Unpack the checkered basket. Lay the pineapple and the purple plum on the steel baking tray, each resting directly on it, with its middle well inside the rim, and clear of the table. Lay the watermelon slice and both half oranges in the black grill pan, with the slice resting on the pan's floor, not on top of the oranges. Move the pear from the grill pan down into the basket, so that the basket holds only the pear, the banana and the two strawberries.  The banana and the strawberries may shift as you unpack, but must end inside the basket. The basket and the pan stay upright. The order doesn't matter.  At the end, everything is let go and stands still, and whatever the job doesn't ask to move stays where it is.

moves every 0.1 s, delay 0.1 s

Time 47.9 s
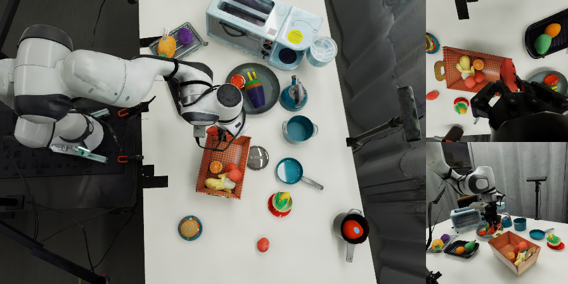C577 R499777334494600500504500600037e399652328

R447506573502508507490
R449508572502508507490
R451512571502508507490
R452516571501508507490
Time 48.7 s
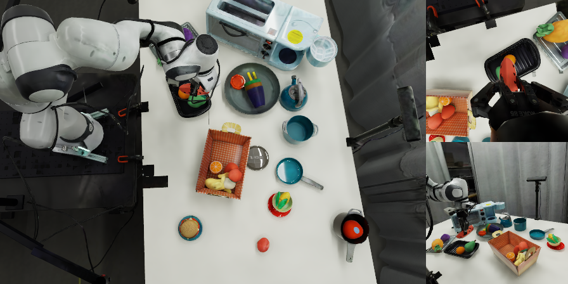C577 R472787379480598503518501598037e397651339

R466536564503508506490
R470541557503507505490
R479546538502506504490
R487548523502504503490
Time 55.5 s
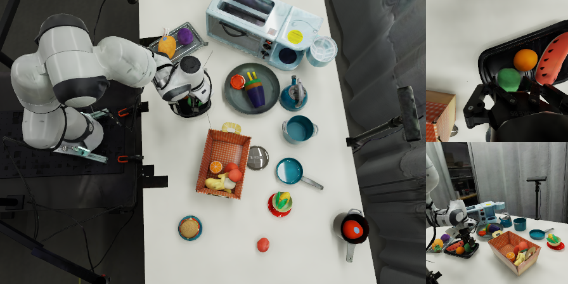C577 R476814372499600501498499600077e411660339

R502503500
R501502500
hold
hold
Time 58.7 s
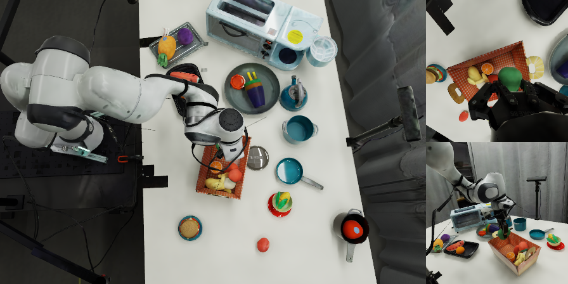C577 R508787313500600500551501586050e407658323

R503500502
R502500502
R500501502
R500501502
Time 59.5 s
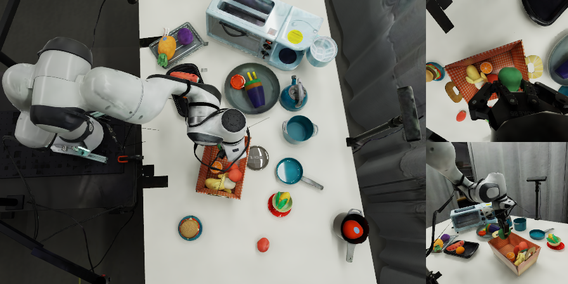C577 R509787313499600501550500587050e408658322

hold
hold
R499515499
R499529498
R499544498
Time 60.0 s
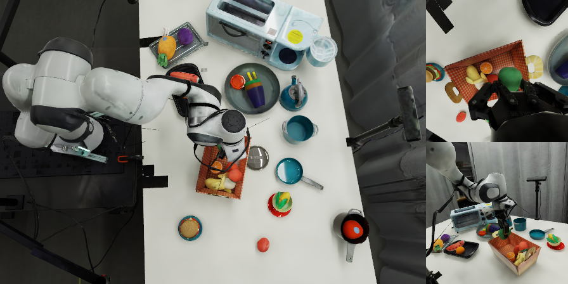C577 R508789313498600501550500587050e410660322

R501554497
R501553496
R501548496
R502539496498499498490
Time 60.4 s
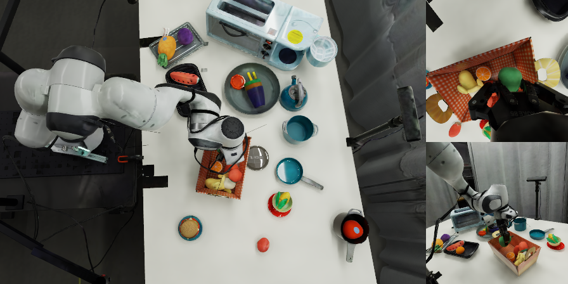C577 R507804314498600503551498586050e416665320

R504531496497499498490
R505518495497499498490
R505509495496499498490
R506503495496498498490
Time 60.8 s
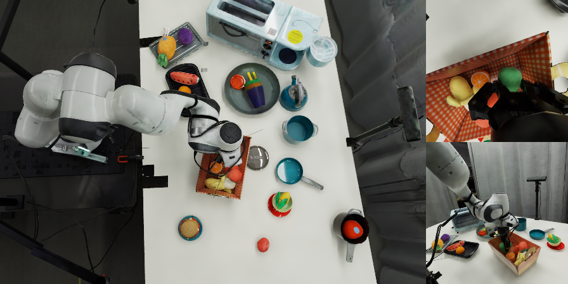C577 R507812313498600504551498586050e420669319

R505500496496498498490
R505500496496499498490
R504500496496499498490
R503501497497499499490
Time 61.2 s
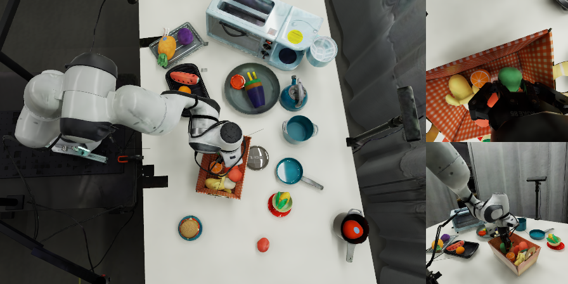C577 R508811313499600502549499587050e420669319

R501501498
hold
hold
hold
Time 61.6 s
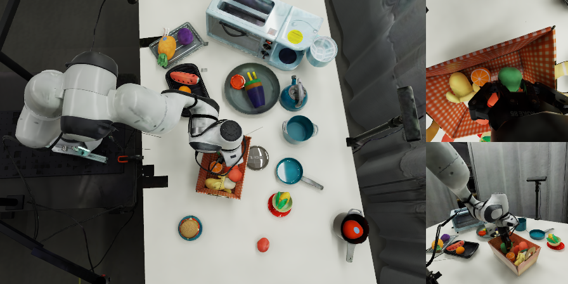C577 R508811312499600500549500587050e420669320

R500500500500501500517
R500500501500501500517
R500500501500500500517
R500500501500500500511
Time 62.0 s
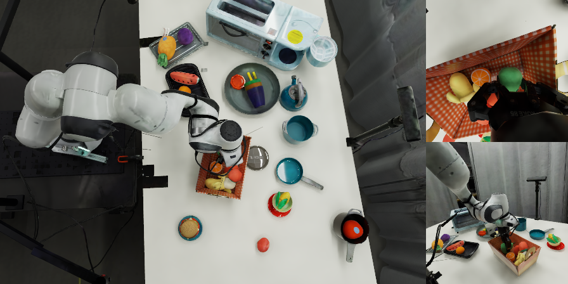C577 R508812312499600500550500587064e420669320

R500484500
R500467500
R495447494500497500500
R487430488501495501500
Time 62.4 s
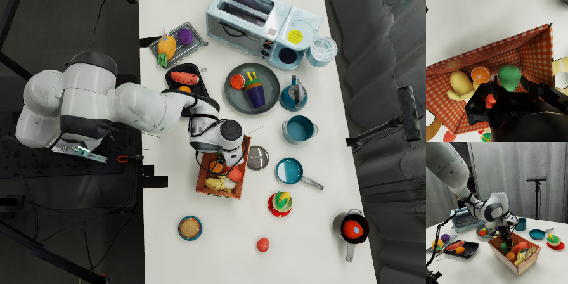C577 R510807312501600500550500587066e418667320

R474441475501485501500
R462458464502476502500
R457479464503474502500
R457493468503476503500
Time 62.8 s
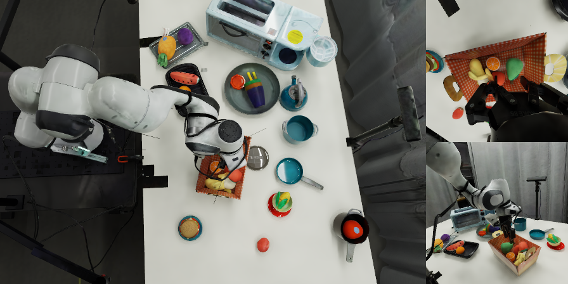C577 R506793301501600498534502594066e410660319

R468497484503483502500
R479497498503490501500
R488495507503494500500
R492494510503496500500
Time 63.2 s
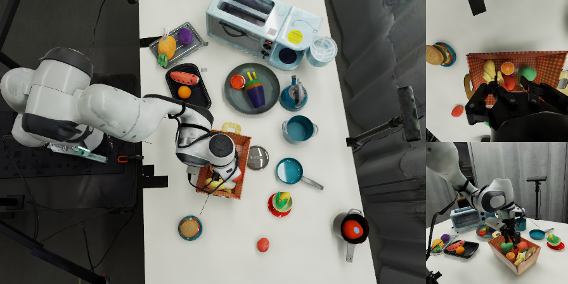C577 R500794295499600498522502597066e407658317

R492494508503497499500
R492494506503498499500
R492494503
R495496501
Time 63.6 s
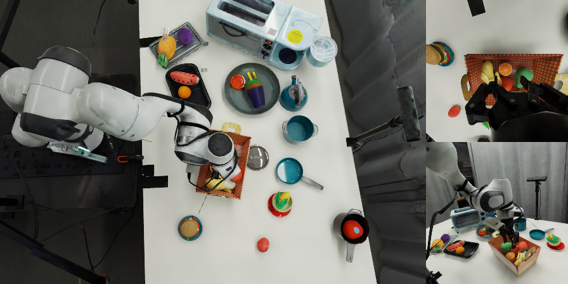C577 R499793297499600500520500598066e406658317

R497498501
hold
R501501501
R502502500
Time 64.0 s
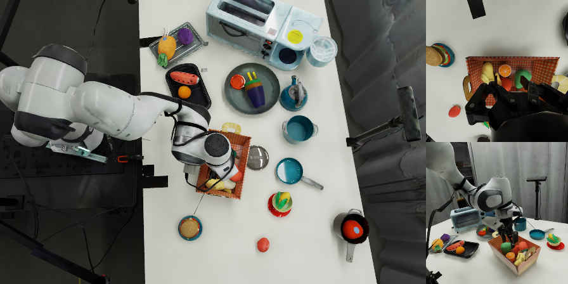C577 R498792297500600501520499598066e404657317

R502501500
R502501499
R502501500
R502501499
R502501500
R502501500
R502501500
R502519499
R502536499
R501550499
R500557498
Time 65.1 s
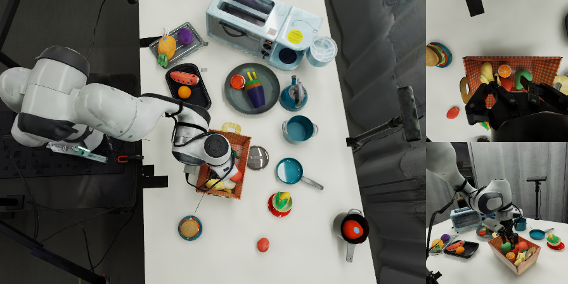C577 R498800298501600502521498598066e408660315

R500553497
R501545497
R503528497
R505514496497500501500
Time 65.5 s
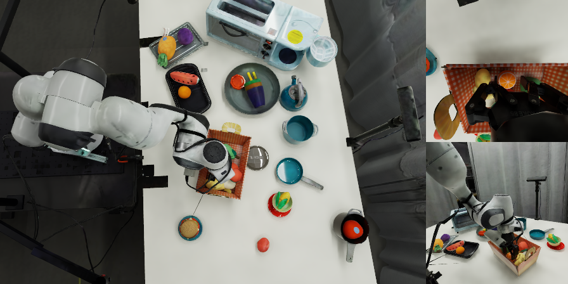C577 R497813298500600503521497598066e414665313

R506504496497500501500
R506500496497500501500
R504500497497500501500
R502501497497500501500
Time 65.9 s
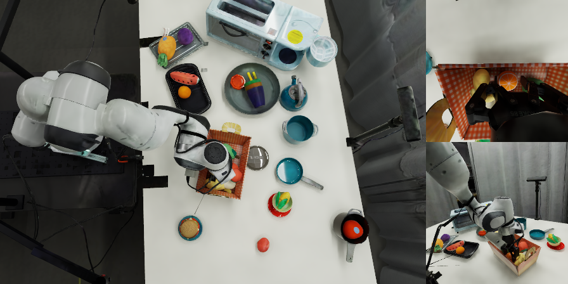C577 R498813297501600503521497598066e415666313

R501502498
R500502499
hold
hold
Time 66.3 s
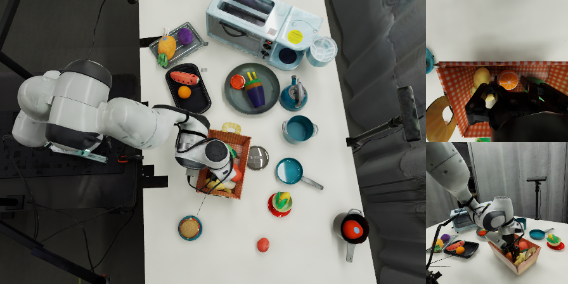C577 R498813297500600500521500598066e416667313

hold
hold
hold
hold
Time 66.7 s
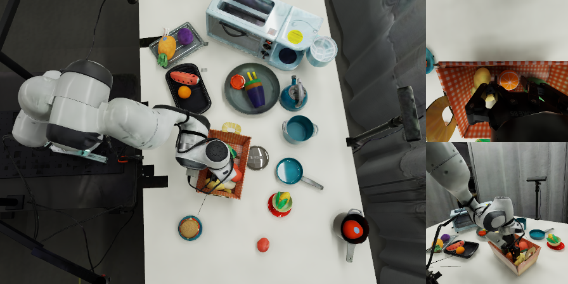C577 R498813297500600500521500598066e416667313

R500499500500500500460
R500499500500500500460
R500499500500500500460
R499499500500500500460
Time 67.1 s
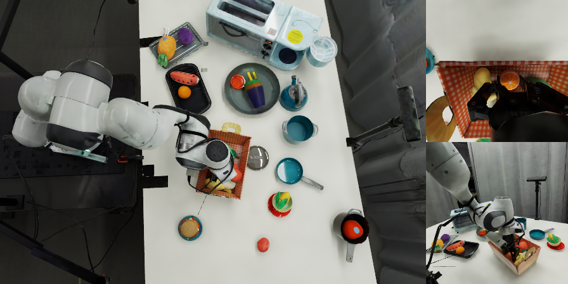C577 R498813297500600500521500598045e416667313

R499499500500500500460
R499499500500500500460
R499484500500500500460
R499469500
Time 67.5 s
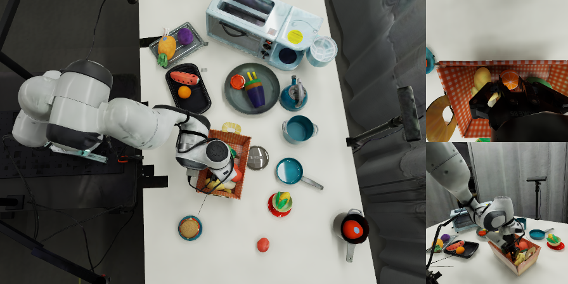C577 R498813297500600500521500598044e415666314

R499445500
R499425501
R496411507
R493405513
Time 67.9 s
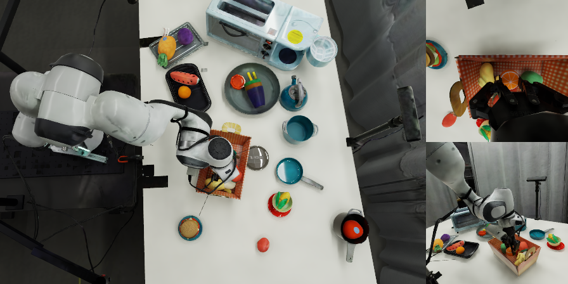C577 R500797295499600498521502598044e408660317

R484425538502495499490
R476447560503491499490
R469476579503487500490
R464494588503485500490
